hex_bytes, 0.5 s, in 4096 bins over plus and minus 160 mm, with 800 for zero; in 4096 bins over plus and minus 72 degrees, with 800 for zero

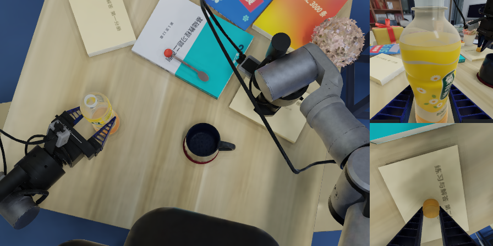R 217 1087 308, 0 99 11, 68 -9 73, 29. L -187 1030 268, 68 10 73, 73 0 -68, 55. Camera 1124, 0 97 23, 100 0 0

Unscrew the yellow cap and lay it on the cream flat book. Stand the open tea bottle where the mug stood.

8098067CF80080080078C7F87F67B980080080013D
